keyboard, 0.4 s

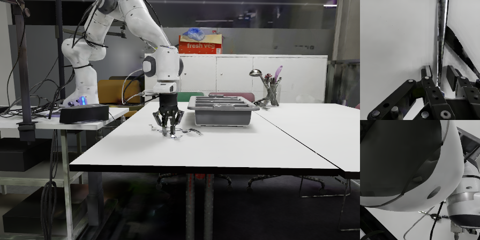R -45 253 1066, 0 100 0, 87 0 49, 29. Camera 266, 0 18 98, 100 0 0

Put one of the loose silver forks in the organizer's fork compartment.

> q1 x29
